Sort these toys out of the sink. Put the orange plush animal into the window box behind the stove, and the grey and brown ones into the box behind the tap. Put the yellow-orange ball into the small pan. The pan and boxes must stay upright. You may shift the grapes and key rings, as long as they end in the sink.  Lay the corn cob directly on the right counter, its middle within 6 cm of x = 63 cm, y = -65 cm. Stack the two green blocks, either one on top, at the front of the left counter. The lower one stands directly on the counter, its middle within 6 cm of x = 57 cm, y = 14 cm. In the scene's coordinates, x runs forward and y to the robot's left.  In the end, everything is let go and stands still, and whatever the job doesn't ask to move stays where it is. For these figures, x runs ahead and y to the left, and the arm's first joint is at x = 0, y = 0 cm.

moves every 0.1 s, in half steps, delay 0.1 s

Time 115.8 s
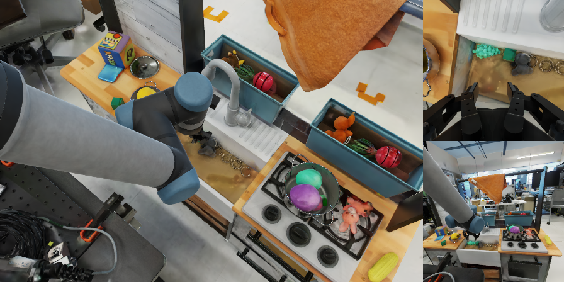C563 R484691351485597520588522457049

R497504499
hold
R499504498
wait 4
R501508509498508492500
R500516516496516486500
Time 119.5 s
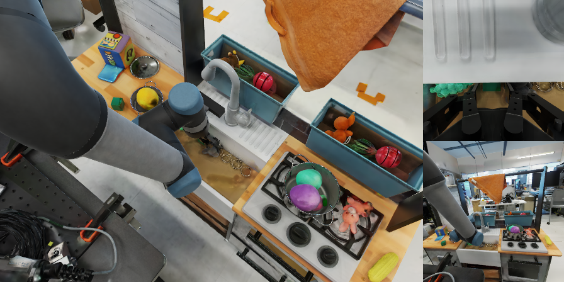C563 R494714360509598515577502437043

R501500502500500500460
R500500500500500500460
R500500500500500500471
R500500500500500500472
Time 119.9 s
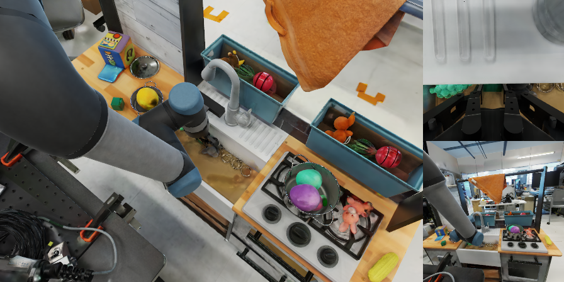C563 R494714360509598515577502437028

R500500500500500500472
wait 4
R500494500
R499488498
R498476497
R498468497
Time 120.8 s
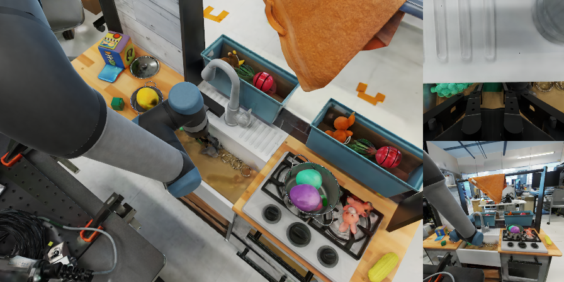C563 R494714360509598515577502437028

R499464498499500498490
R500464496497498495490
R499462494496498493490
R499462494495498491490
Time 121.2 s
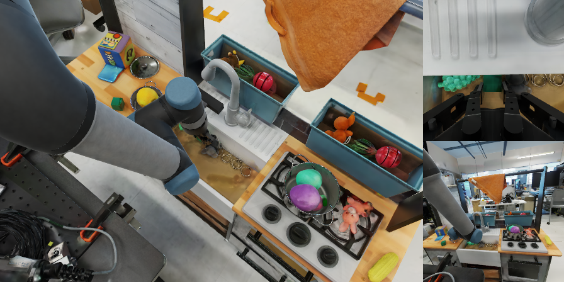C563 R493709359510599514578501437028

R498462492493496488490
R496464489489496485490
R495466487488494484490
R497476495493496488490
